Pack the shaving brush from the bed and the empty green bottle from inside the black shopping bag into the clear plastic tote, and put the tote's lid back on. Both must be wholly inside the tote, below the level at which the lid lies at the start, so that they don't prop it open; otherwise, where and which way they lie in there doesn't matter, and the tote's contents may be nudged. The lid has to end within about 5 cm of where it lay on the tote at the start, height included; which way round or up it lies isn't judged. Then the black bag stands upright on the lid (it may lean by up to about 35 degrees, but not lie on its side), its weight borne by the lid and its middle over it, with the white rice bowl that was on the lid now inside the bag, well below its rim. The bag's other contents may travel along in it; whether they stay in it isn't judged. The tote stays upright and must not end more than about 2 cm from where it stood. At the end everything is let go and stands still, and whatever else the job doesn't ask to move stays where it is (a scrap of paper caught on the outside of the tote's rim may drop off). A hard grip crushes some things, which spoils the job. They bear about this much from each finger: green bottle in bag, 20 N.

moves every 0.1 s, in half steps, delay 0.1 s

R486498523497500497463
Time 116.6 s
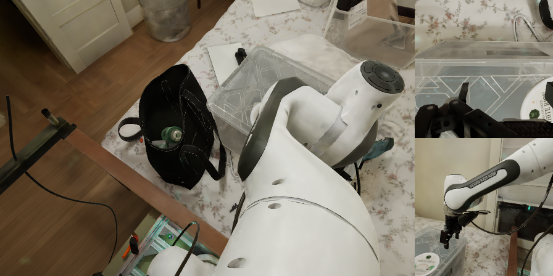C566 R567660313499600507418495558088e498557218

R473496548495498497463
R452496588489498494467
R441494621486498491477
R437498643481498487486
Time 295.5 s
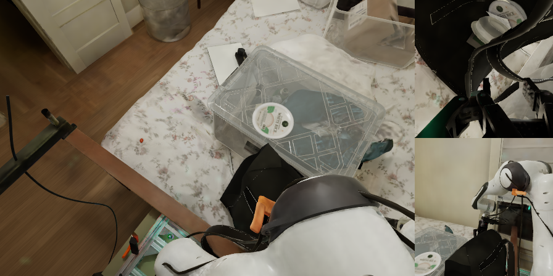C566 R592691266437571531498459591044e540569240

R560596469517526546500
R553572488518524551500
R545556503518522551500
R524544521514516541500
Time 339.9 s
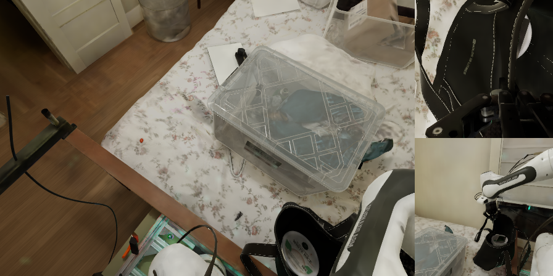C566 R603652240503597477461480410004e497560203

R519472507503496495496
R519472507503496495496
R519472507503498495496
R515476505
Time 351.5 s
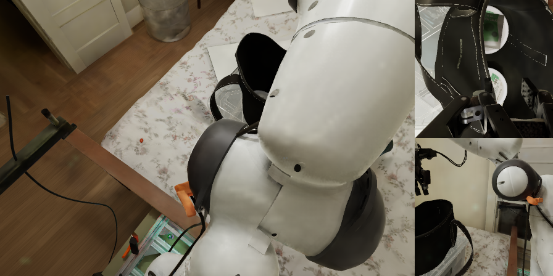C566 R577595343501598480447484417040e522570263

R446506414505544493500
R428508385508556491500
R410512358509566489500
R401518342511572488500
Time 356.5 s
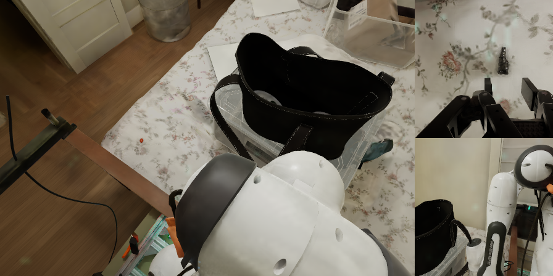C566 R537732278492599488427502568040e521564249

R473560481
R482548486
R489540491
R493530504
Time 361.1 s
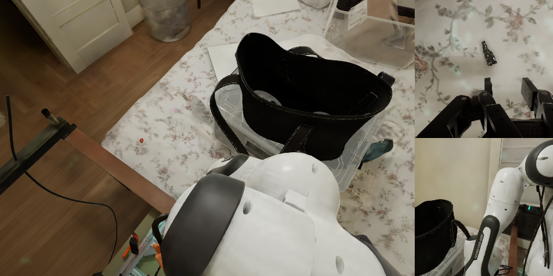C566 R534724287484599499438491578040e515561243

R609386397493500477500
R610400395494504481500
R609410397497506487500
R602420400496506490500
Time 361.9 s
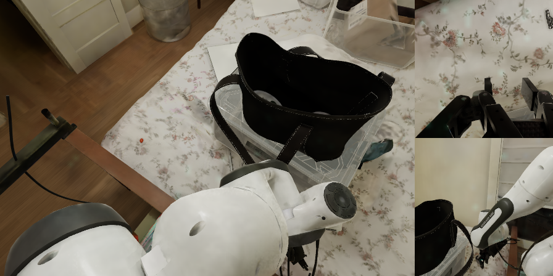C566 R564701267497600499443499582040e482560233

R521470466
R507480475494494500500
R501484477494494500500
R501484477494494500500
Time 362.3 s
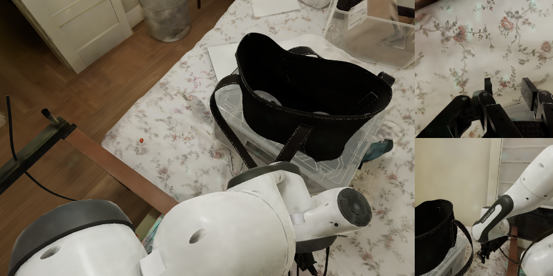C566 R567699264498600499445499583040e481560234

R501484477494494500500
R501484480
R502488485
R501494492
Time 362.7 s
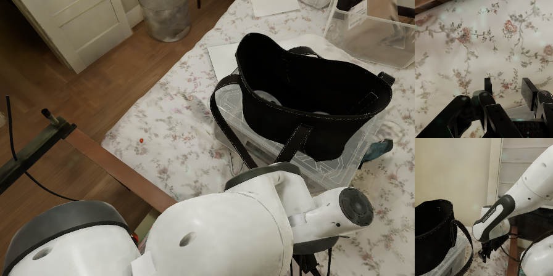C566 R567697262498600497443501582040e479560233

R499500496
R499504498
R499506498
R499506498
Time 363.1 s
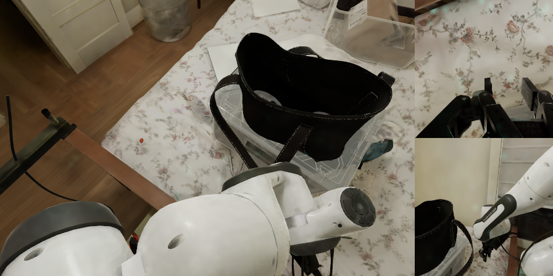C566 R568696261498600497442502582040e477561233

R497506500
R497506500
R498504501
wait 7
R503500503
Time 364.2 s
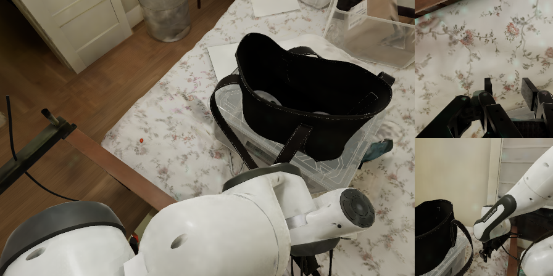C566 R567697261498600496442502582040e478561233

R503500503
R503500503
hold
hold
hold
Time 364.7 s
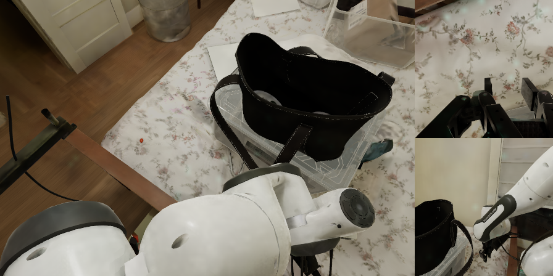C566 R567697261498600497442502582040e478561233

done
